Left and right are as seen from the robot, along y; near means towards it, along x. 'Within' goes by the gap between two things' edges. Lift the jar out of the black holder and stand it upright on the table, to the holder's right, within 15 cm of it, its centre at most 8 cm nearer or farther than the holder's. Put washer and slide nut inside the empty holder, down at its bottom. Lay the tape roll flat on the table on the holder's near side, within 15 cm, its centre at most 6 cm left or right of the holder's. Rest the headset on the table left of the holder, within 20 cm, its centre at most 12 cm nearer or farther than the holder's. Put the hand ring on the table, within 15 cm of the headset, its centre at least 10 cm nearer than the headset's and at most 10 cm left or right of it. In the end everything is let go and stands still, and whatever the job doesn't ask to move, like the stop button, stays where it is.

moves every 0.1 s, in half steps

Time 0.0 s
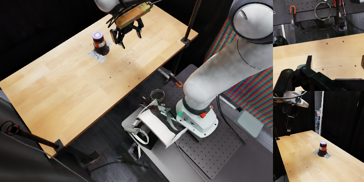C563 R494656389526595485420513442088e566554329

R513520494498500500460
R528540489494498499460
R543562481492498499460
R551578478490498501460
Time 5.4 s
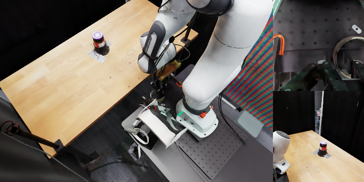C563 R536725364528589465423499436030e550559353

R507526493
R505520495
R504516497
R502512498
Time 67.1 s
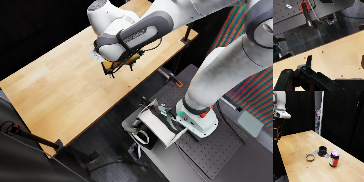C563 R483677360516598491409512461088e569555326

R532472436498488502500
R536470424498486502500
R526474441500488502500
R528474439500488502500
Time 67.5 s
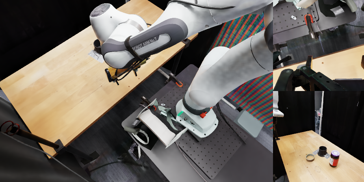C563 R489674350519598490412512454088e577556322

R530472435500486502500
R534470426498484502500
R523476443500488502500
R526474439500488502500
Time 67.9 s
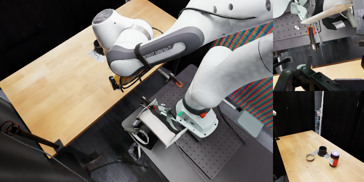C563 R494671340521597489416512448088e585557318

R529474433498488502500
R534472424498486502500
R523476443499488504500
R528480441499486504500
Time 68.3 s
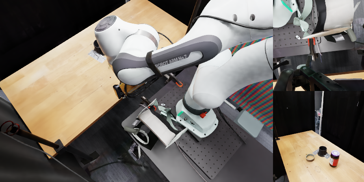C563 R499669330523597488420512442088e593560316

R532484436498486502500
R538486424496484501500
R526488441498488502500
R528494441499490504500
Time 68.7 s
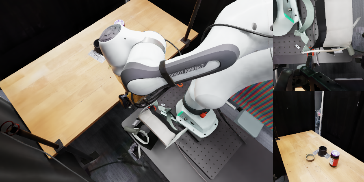C563 R505668321525596487424512436088e599562316

R532498438499492504500
R527500445499494504500
R529504447
R526508453
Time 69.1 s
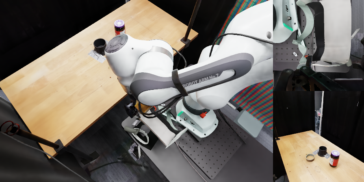C563 R510669312526596486427510432088e605565316

R524508457503502504500
R517506464506504503500
R512506469505504505500
R507506475503504504500
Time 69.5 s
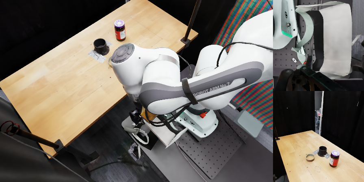C563 R514671307527595487428511431088e609567317

R505506476503504504500
R503504480503504504500e519512496
R501504480503504504500e517512494
R498504482503504504500
